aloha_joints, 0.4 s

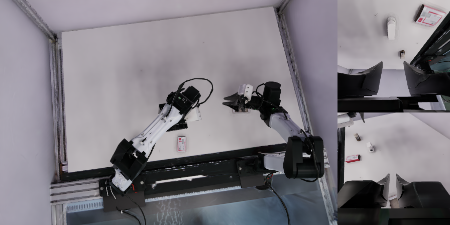R joints -7 84 30 10 -68 -41, 297 -196 98, 38 89 -26, 92 -40 -2, 17. L joints -49 112 97 -80 -5 40, 244 90 130, 1 12 -99, -100 -3 -1, 60. Camera 61 96 1163, 20 -3 -98, -14 -99 0
[-0.848, 1.961, 1.690, -1.399, -0.096, 0.693, 0.63, -0.118, 1.471, 0.526, 0.177, -1.191, -0.711, 0.18]

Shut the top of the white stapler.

[-0.848, 2.003, 1.695, -1.357, -0.065, 0.719, 0.64, -0.118, 1.471, 0.526, 0.177, -1.191, -0.711, 0.17]
